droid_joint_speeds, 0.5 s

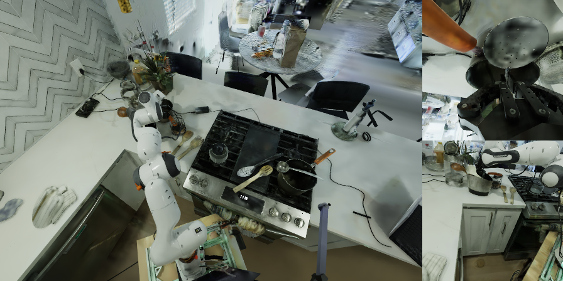R joints 8 50 -17 -57 6 140 11, 910 -47 135, 56 -15 -82, 25 97 -1, 9. Camera -124 -105 1097, 54 -18 -82, -31 -95 0

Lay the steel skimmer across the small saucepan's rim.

[0.00, -0.01, 0.00, -0.02, 0.00, 0.01, 0.00, 1.00]
